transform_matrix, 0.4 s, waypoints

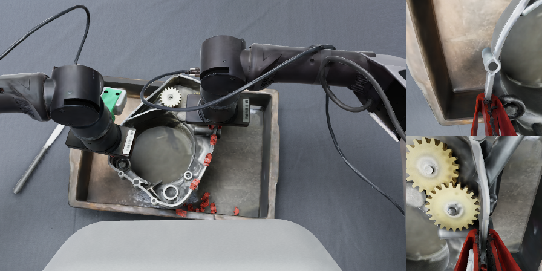R 424 -52 138, -1 -2 -100, -6 -100 2, 5. L 378 139 137, -2 -4 -100, -23 -97 5, 4. Camera 147 7 885, 33 -5 -94, -3 -100 4
right matrix: 0.998 -0.063 -0.008 0.424 -0.063 -0.998 -0.018 -0.052 -0.007 0.018 -1.000 0.138; gripper: 0.005
left matrix: 0.973 -0.229 -0.018 0.378 -0.230 -0.972 -0.042 0.139 -0.008 0.046 -0.999 0.137; gripper: 0.004

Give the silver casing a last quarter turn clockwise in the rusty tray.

right matrix: 0.801 -0.598 -0.007 0.384 -0.598 -0.801 -0.012 -0.059 0.002 0.013 -1.000 0.147; gripper: 0.000
left matrix: 0.686 -0.727 -0.031 0.455 -0.727 -0.686 -0.029 0.125 0.000 0.042 -0.999 0.148; gripper: 0.000
